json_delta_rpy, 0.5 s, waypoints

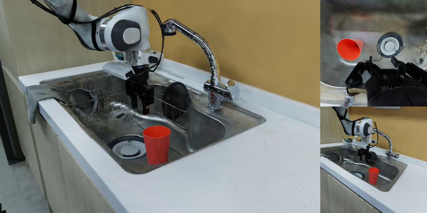R 668 212 265, 1 -3 -100, 1 100 -3, 70. Camera 183 -538 663, 56 73 -40, 79 -61 0

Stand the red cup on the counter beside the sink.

{"arm": {"position": {"x": -18.6, "y": -54.1, "z": 17.7}, "rotation": {"roll": -5.4, "pitch": 0.8, "yaw": 0.2}, "grip": 0.52}}
